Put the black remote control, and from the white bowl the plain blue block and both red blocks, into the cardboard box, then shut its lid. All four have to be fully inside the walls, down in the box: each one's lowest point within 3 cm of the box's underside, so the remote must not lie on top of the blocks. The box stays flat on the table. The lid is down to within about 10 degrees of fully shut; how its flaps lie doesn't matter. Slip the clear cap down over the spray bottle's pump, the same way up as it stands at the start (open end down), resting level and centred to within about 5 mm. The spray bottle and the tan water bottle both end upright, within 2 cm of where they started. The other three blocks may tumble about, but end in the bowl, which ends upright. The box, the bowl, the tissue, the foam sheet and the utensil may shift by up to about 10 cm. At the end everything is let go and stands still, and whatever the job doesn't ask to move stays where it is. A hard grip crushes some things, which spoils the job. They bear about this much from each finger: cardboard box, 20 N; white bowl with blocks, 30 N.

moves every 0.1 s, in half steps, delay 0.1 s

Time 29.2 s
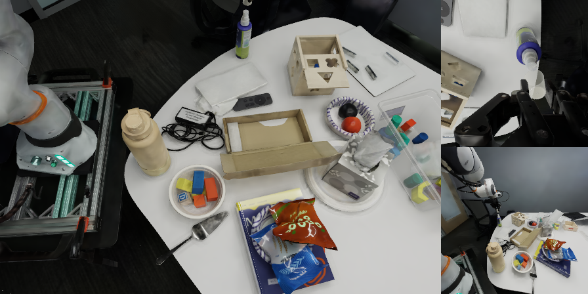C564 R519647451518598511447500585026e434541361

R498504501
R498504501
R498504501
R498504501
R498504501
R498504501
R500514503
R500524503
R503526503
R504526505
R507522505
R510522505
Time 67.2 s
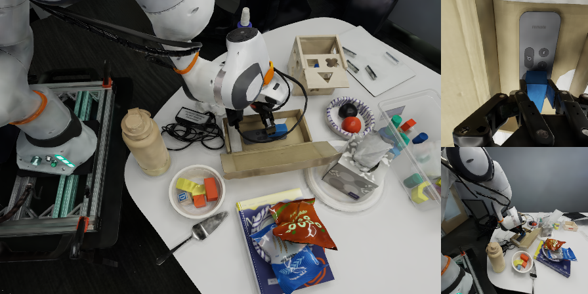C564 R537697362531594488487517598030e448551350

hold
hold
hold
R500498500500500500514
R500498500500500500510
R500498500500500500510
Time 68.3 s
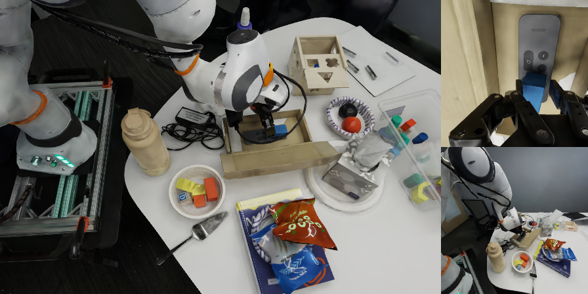C564 R537698362531594488487517598040e449552350

R499492498
R497492500
R496494498
R494460500
R493426498
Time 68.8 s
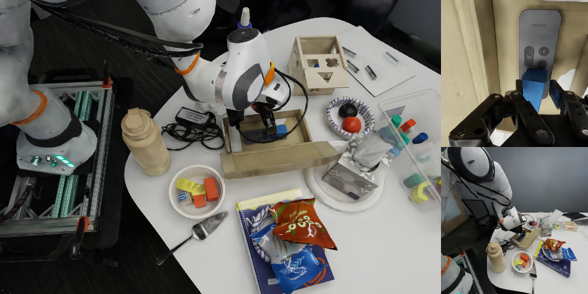C564 R538696363532594488487517598040e447550349

R477392483500500506500
R456370461499498508500
R432388439500496513500
R414416424500494516500
R403446420502492517500
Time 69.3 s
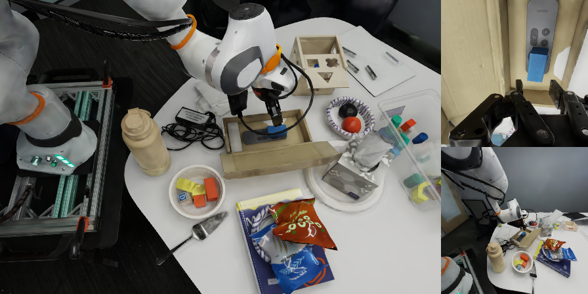C564 R537677358531595491487514598040e436541344

R419472443500492516500
R422478446502492514500
R423476444503492516500
R420470437504492517500
R435474448502494514500
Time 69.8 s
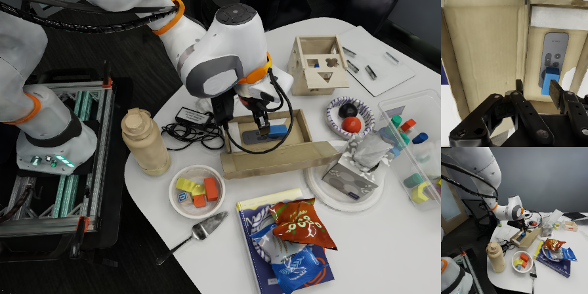C564 R526672348525597494484510598040e425534341

R433470447502494511500
R429470445503492513500
R421468439505492515500
R437472451503492513500
R436472450503492513500
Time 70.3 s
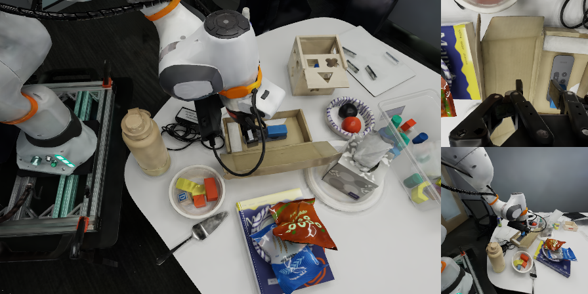C564 R515666336518598497481507598040e414530342

R433472449505492512500
R425470440506492513500
R439476450505494512500
R436482447505494512500
R433488444508492512500
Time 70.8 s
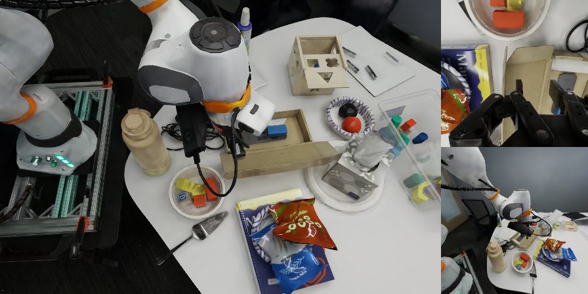C564 R506662326511599499479504598040e406528343

R427492436509492513500
R441494450508494509500
R441504450508494509500
R439512450509492511500
R431520441509492513500
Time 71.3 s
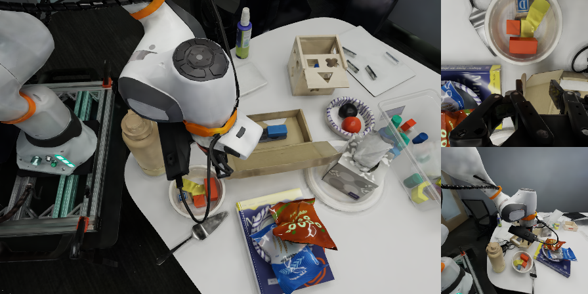C564 R496662315505600502476499597040e402527343

R446516452509494511500
R454532458508494509500
R456550464508494509500
R457566465508494509500
R468560472507494508500
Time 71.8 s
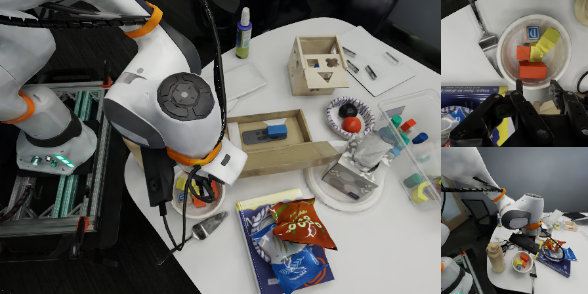C564 R486667306499600505475495597040e403527340

R485562479505494503500
R495560488503494500500
R499558493
R500554494
R500546494
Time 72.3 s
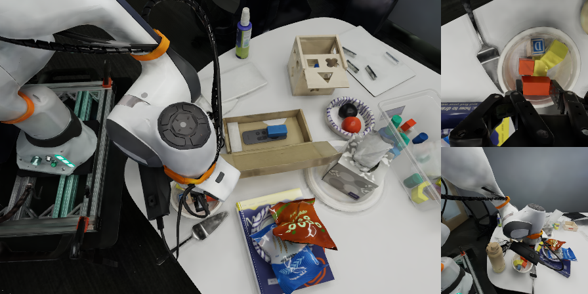C564 R484675305497600507475493596040e409529336

R500540494
R500534494
R500532494
R500530494
R499530496
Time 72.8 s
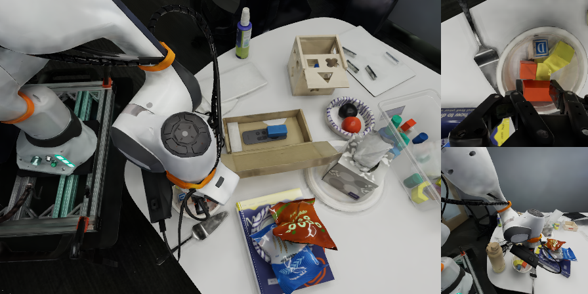C564 R484681305497600507475492596040e413530334

R499526496
R499520496
R500516494
R500512494
R500510494
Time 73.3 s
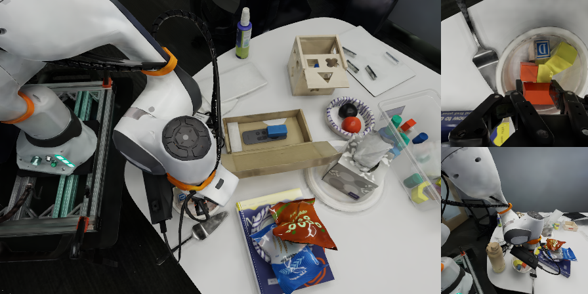C564 R484683305497600507474492596040e415531333

R500510494
R499508496
R500504497
hold
hold
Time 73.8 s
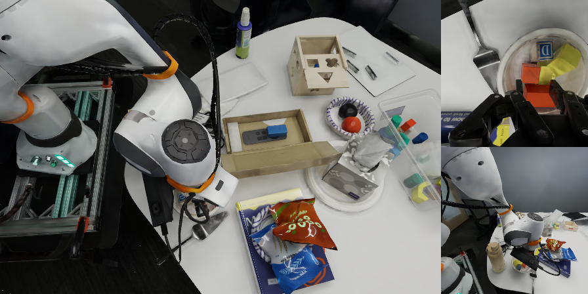C564 R484684304497600507472492596040e416531332

hold
hold
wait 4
R504516502501504502500
R506532500
R507540502503506503500
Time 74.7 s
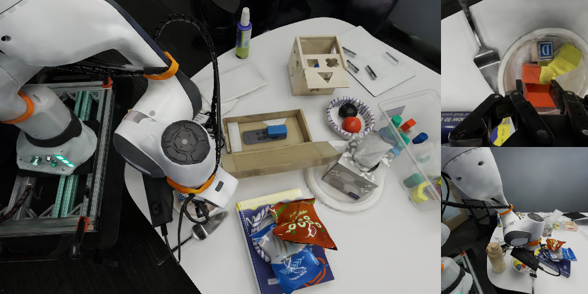C564 R484684304497600507473492596040e417532331

R505546503503506503500
R505544503
R504540502
R504534502
R503530503
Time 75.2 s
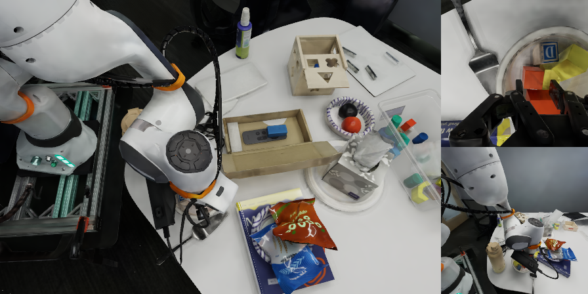C564 R484691304496600508474491596040e422534328

R503524503
R501522504
R501522504
R501518504
R501514504
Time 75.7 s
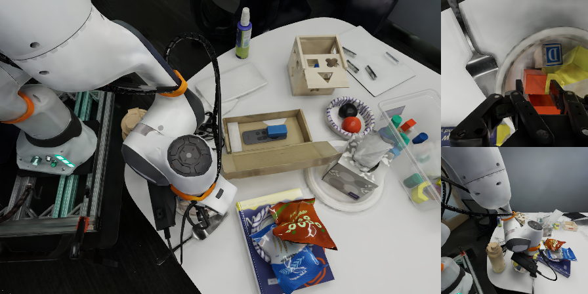C564 R483694305496600509474491596040e424536327

R503510503
R503506503
R503506503
R503504503
R503504503
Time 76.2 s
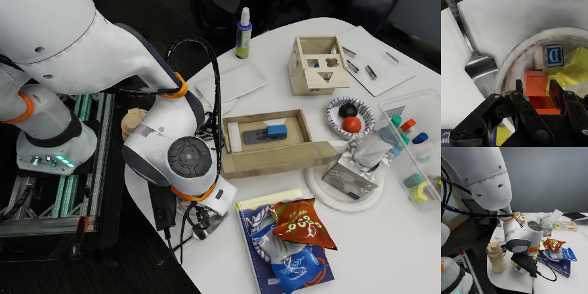C564 R483695305496600509475491596040e425536326

R503502503
hold
hold
hold
hold
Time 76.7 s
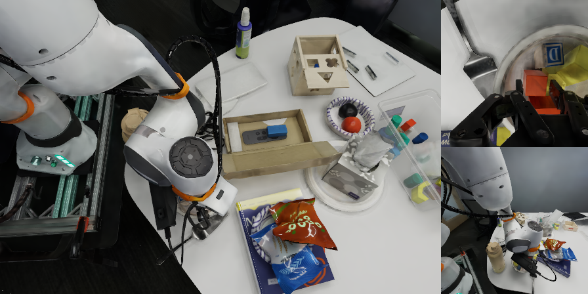C564 R484696305496600509476491597040e426537326

hold
hold
hold
R499500498499498498460
R499500498499498498460
R497500500500498500464
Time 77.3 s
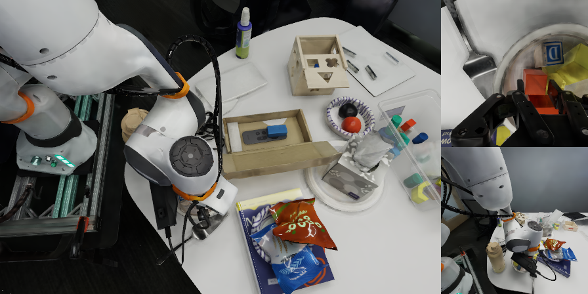C564 R484696305497600508476491597026e426537326

R494500500500498500474
R493502501501498502484
R488506505501498502493
R488506505
R491504505
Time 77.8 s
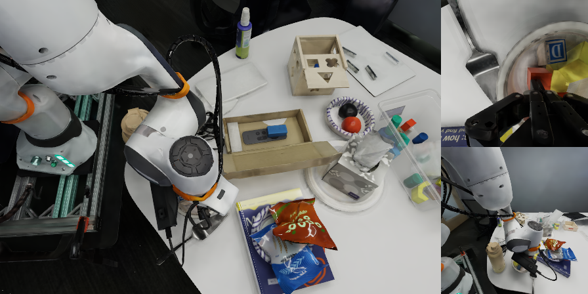C564 R485695304497600508476491597000e426537326

R491502505
R493502504
R493502504
R493502504
R493502504
R491484502
R490468501
R492432499
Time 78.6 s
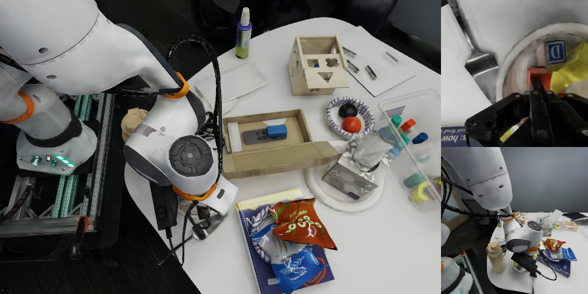C564 R484695305497600508475491596000e425536327

R496396495
R506354492
R509328489
R508360491
R514360498
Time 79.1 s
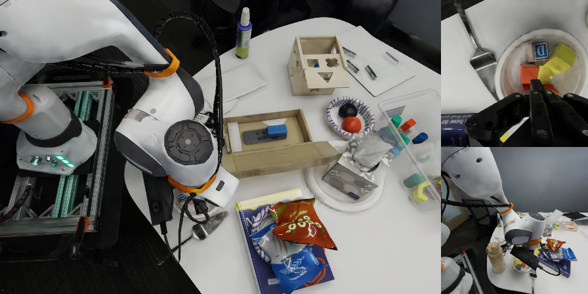C564 R483680305495599509474490596000e414531333

R521360506
R542378525499504498500
R562394539497506500500
R577414553497508500500
R564440540497508500500
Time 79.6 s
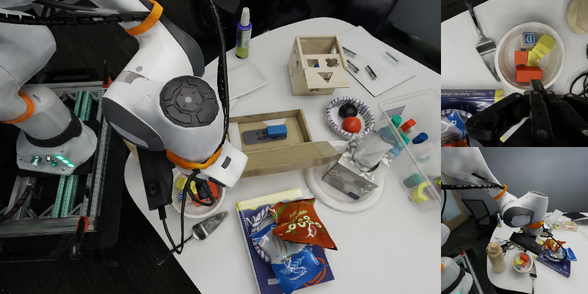C564 R487661308496600508473492596000e401527341

R566454541497508500500
R572462541498510501500
R584462549497510503500
R574468537497508503500
R578478539497508503500
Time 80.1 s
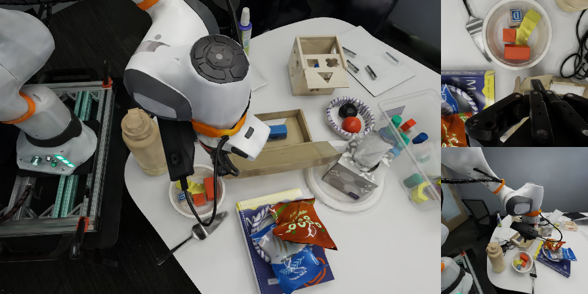C564 R497656318497600507474493596000e402527343

R582488540497508503500
R590492547495508504500
R577490534495508504500
R581498536497508503500
R584506536497510503500
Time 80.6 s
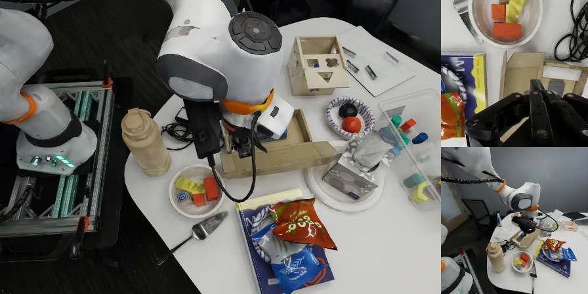C564 R508657327496600505475494597000e410529341

R590512541495510504500
R577508532496508501500
R582512535496508501500
R587516537496508501500
R596518542494510500500
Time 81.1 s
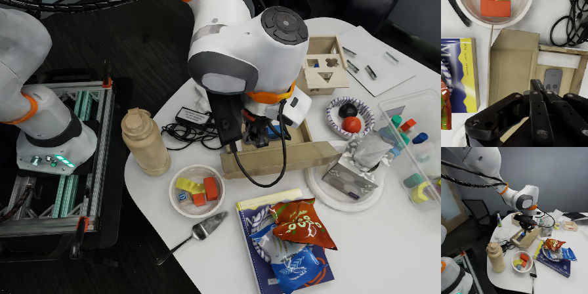C564 R517661335495600504477495597000e420532339

R583512532494508500500
R587516534494508500500
R591518535494510500500
R599520542494510500500
R583514532494510500500
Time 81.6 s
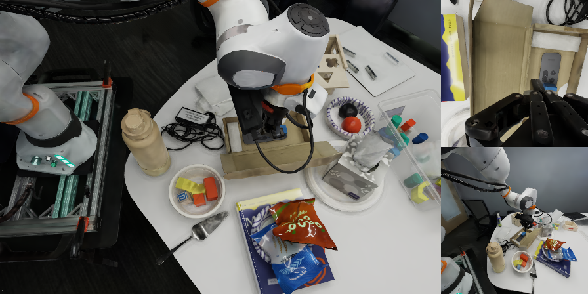C564 R528667343494600503478496597000e430537338

R584516533494508500500
R587518534493510501500
R595520537493510501500
R580512526493510501500
R582516528493508501500
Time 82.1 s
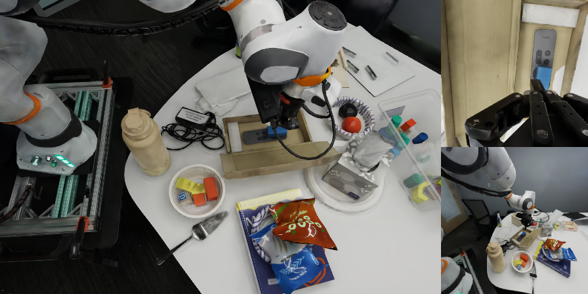C564 R539672353495600502479497598000e441545338

R586518527491510502500
R594522533491510502500
R580514523490510501500
R575530520490508501500
R571546515490508501500
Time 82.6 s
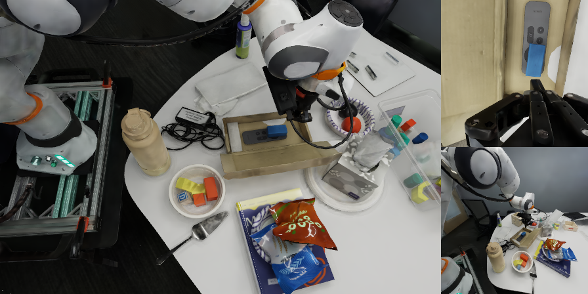C564 R549678361494600501480497598000e451553341

R570554514490508501500
R559542507492508499500
R548540498492508499500
R540532492492508499500
R536528487493508498500
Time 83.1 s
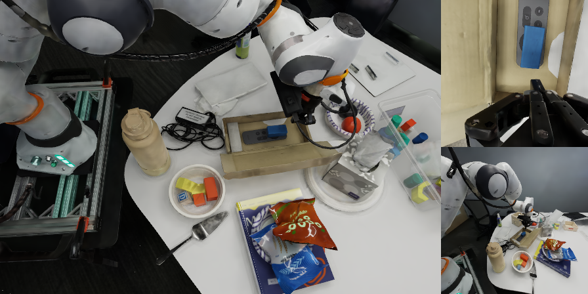C564 R554690365492600501481498598000e458563343

R534524487492508497500
R534518487492508497500
R535512489492506494500
R536510490492506494500
R536508490492506494500
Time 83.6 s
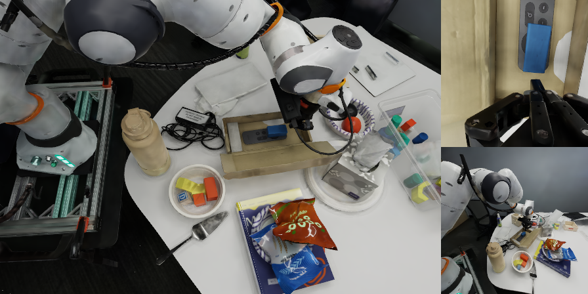C564 R554696365491600500481498598000e461567343

R533508490492506494500
R533508490492508494500
R533502490492508494500
R535496489492506494500
R535492489493506492500
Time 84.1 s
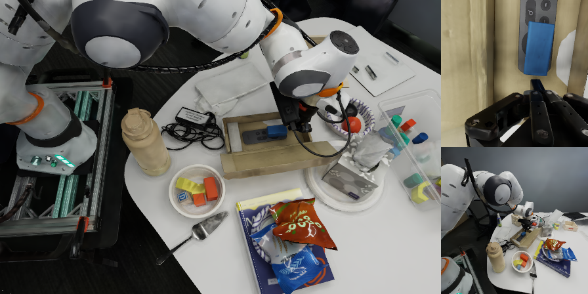C564 R554699365491600500481498598000e462569343

R535488489493506492500
R532488488492506494500
R532488488492506494500
R526490491493506495500
R517496496496504498500
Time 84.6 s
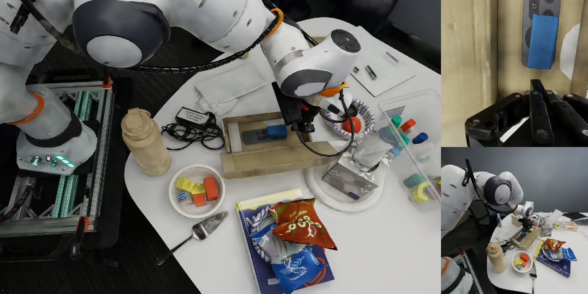C564 R558698364493600498483501599000e462570344

R509500498
hold
R497500497
R495498497
R493496498
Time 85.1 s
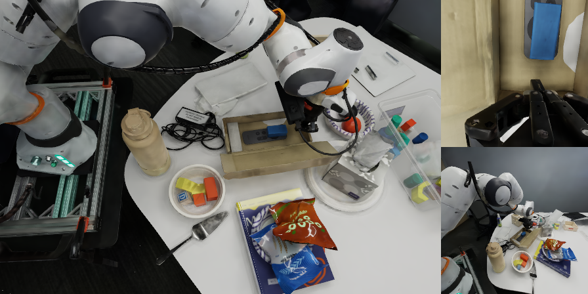C564 R559698363494600497484502599000e463571345

R494496500
R496496501
R496498501
R497498500
R498498501
